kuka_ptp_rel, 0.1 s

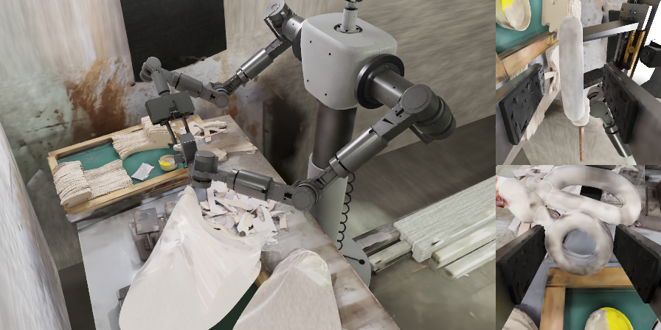R joints 142 -81 -74 -66 51 126 -81, 511 -233 192, -5 77 -64, 100 6 0, 52. L joints -133 -102 140 -54 -96 54 -18, 520 -170 198, -16 -96 -24, 5 -25 97, 44. Camera 904 1137 1126, -35 -72 -60, -90 43 0

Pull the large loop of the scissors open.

R: GRIP(11.0)
L: PTP_REL {A1 -0.05, A2 -0.54, A3 -0.14, A4 0.83, A5 -0.06, A6 -0.02, A7 0.54}
L: GRIP(43.4)
